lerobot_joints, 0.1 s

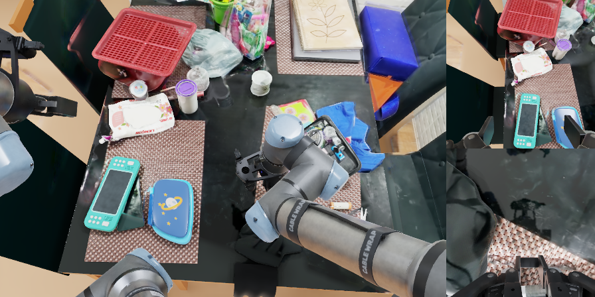R joints -44 -98 -128 -45 90 -67, 395 -89 39, 0 0 -100, 92 38 0, 25. L joints -45 -54 -110 -86 71 42, 372 368 409, 45 -1 -89, -1 -100 1, 88. Camera -1 12 978, 48 3 -88, 6 -100 0
{"right_j1.pos": -43.5, "right_j2.pos": -97.7, "right_j3.pos": -127.7, "right_j4.pos": -44.5, "right_j5.pos": 89.9, "right_j6.pos": -66.5, "right_grip.pos": 29, "left_j1.pos": -45.2, "left_j2.pos": -53.7, "left_j3.pos": -110.5, "left_j4.pos": -86.5, "left_j5.pos": 71.0, "left_j6.pos": 41.9, "left_grip.pos": 100}

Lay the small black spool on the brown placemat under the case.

{"right_j1.pos": -43.4, "right_j2.pos": -100.2, "right_j3.pos": -129.0, "right_j4.pos": -41.2, "right_j5.pos": 89.6, "right_j6.pos": -66.5, "right_grip.pos": 0, "left_j1.pos": -45.2, "left_j2.pos": -53.7, "left_j3.pos": -110.5, "left_j4.pos": -86.5, "left_j5.pos": 71.0, "left_j6.pos": 41.9, "left_grip.pos": 100}
